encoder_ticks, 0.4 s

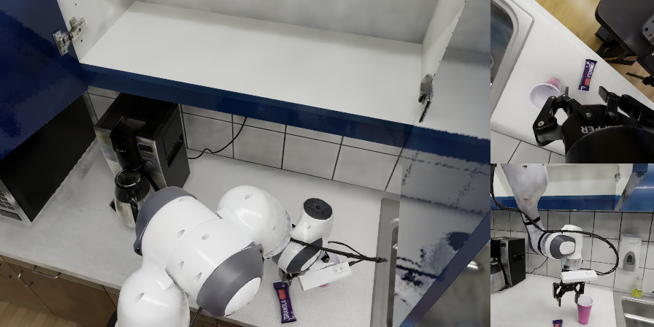R joints -40 7 10 -146 -3 152 -67, 386 -227 143, -3 1 -100, -60 80 2, 75. Camera -174 -223 1270, 63 18 -76, 28 -96 0
1591,2128,2157,385,2015,3778,1283,75

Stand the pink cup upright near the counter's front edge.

1584,2172,2162,541,2019,3626,1125,76
